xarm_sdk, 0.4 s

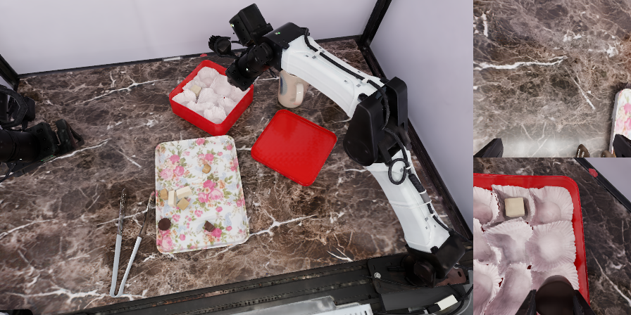R 544 -88 102, 48 29 -83, 68 -72 14, 30. L 359 331 141, 44 -21 -88, 14 -95 29, 95. Camera -35 4 716, 48 -8 -88, -16 -99 0
right.set_servo_cartesian([543.8, -88.1, 102.4, 170.4, -33.0, 48.9])
right.set_gripper_position(271)
left.set_servo_cartesian([359.1, 330.8, 140.9, 161.5, -22.5, 15.8])
left.set_gripper_position(850)

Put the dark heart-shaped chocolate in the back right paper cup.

right.set_servo_cartesian([545.7, -96.2, 98.3, 170.5, -32.1, 46.3])
right.set_gripper_position(0)
left.set_servo_cartesian([359.3, 330.7, 141.1, 161.5, -22.6, 15.8])
